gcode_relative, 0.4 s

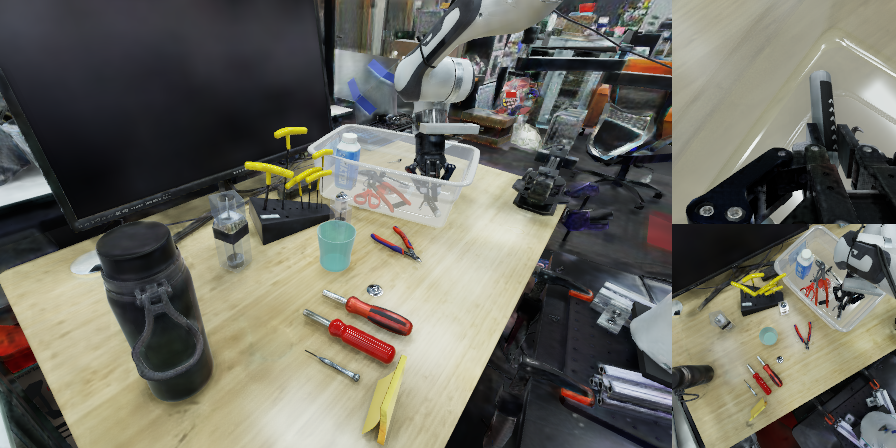R 488 -204 33, -34 37 -87, 73 68 0, 17. Camera 293 569 434, 44 -71 -55, -83 -55 5

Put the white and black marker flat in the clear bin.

G91 G1 X0.4 Y0.0 Z-0.2 A-0.3 B0.2 C0.0 S30.6
